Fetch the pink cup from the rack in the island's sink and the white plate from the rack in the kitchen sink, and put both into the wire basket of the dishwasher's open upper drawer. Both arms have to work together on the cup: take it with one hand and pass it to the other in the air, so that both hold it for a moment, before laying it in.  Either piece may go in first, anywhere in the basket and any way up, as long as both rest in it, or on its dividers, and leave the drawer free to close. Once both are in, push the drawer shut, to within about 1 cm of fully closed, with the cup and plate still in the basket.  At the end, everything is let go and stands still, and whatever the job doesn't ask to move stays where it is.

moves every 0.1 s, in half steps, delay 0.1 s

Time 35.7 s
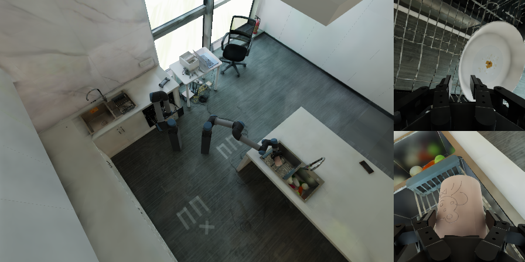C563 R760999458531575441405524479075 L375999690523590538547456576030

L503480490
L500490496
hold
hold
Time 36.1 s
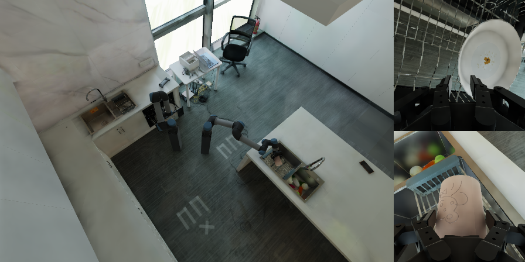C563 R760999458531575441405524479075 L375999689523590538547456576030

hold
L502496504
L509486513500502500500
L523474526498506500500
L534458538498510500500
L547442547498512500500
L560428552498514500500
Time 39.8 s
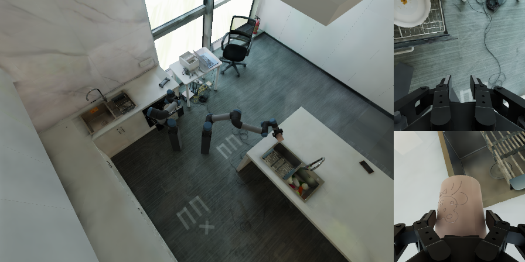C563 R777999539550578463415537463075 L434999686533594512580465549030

R463460840522472496490
R420462839522472498490
R447478693512484499490
R379468827524472499490
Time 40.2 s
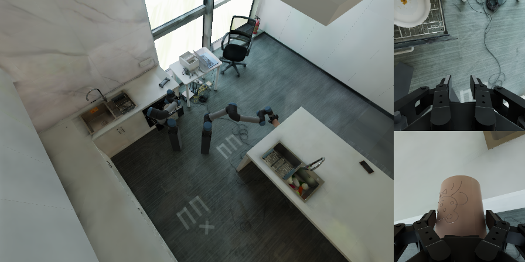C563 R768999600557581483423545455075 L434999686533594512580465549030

R329466849526468503490
R342472805523472504490
R322472765521474504490
R283478761523472508490
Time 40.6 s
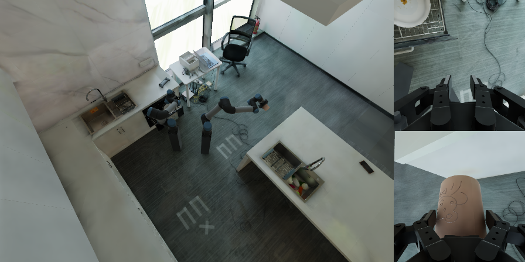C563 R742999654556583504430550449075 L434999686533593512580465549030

R306482727519476506490
R311484682517478508490
R300488661515478508490
R324490640513480509490
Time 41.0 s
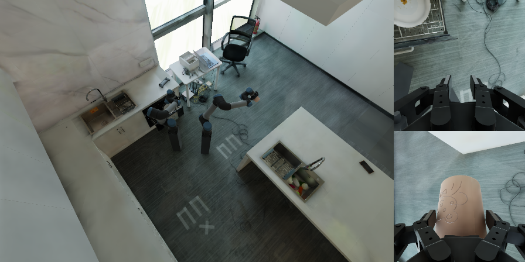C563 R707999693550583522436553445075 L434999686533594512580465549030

R354492599511486507490
R376496576509488507490
R375496574509488507490
R445496532502494502490
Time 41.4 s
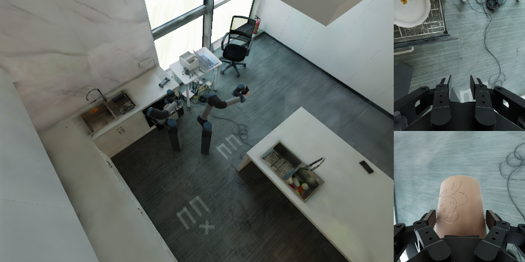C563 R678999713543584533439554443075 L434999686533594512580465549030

R485498510
hold
hold
hold
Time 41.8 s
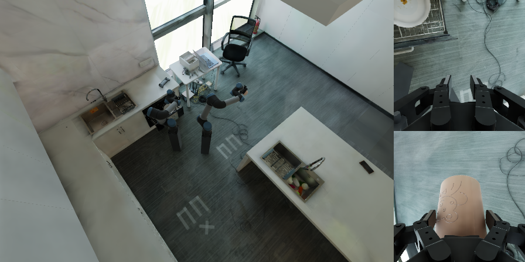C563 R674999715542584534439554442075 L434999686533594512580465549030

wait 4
R485504510502498502490
R442516541505494506490
R376532582507488509490
R302546618511480513490
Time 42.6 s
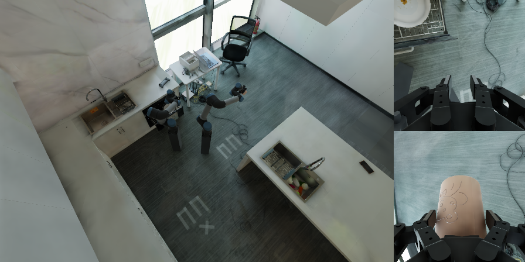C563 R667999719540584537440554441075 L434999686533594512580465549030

R235558636514474519490
R313540589509480513490
R277546581508478517490
R212558572508474521490
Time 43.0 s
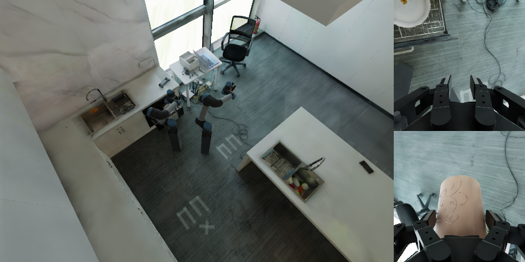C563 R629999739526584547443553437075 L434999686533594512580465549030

R243550562508478519490
R228548534506476521490
R181558505505470526490
R216552499502472522490
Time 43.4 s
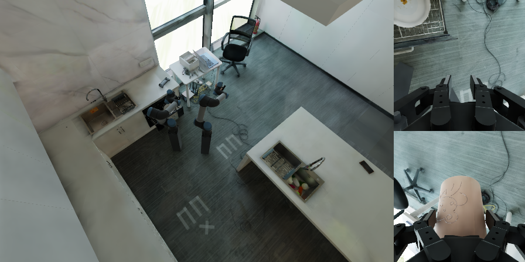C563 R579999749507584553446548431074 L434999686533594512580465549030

R220548464500474522490
R194552425497470526490
R231546429497474525490
R260540404494476523490
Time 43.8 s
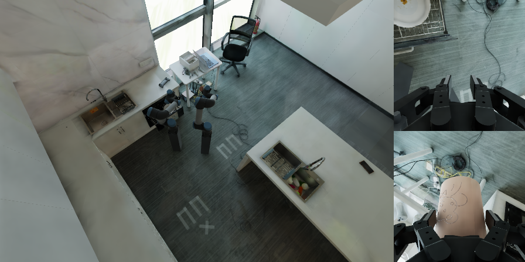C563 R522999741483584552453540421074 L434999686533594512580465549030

R256542370492474523490
R288538382494476519490
R326530378492478517490
R339530367490480515490
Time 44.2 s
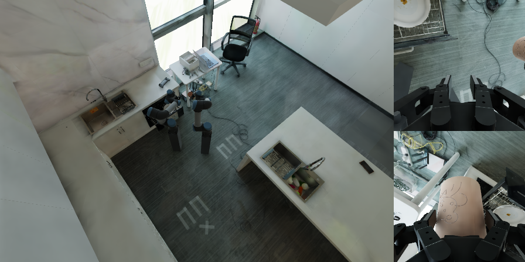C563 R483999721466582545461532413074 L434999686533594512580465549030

R310536328486476520490
R369524366491482513490
R424514414495488509490
R468506463498494502490
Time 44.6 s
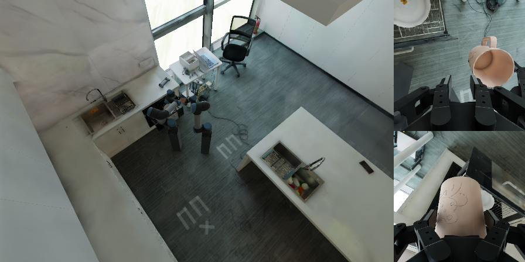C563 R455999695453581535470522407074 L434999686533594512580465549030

R493502491
hold
hold
hold
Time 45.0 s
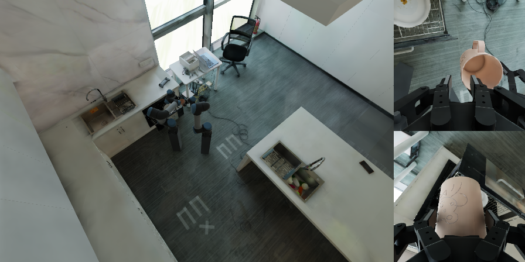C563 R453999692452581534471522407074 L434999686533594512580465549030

hold
L506510501500500504500
L510518503
L512524503501498506500
L510522503
L508522501500498504500
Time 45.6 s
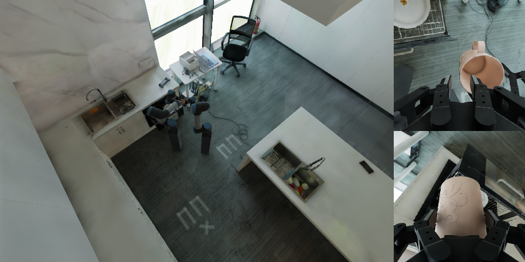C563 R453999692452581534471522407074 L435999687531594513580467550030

L506520501
L504520500
L504518500
L504518500
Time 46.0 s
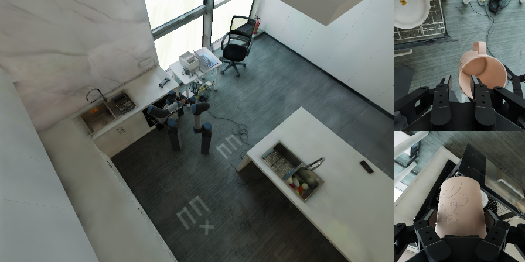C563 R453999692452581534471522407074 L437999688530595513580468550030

L502516500
L502514500
L502512498
L502512498
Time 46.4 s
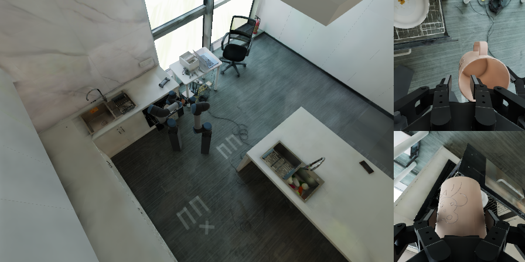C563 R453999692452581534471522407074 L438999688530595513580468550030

L500512498
L500512500
L500510498
L502510498
